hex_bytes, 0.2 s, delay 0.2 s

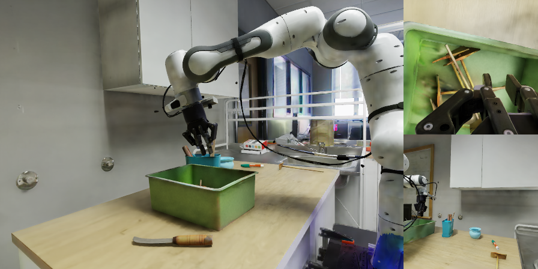R 14 109 810, 29 96 5, 85 -23 -48, 25. Camera 292, 0 6 100, 100 4 0

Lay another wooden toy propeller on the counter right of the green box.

7D17EC7FF8188227ADB76
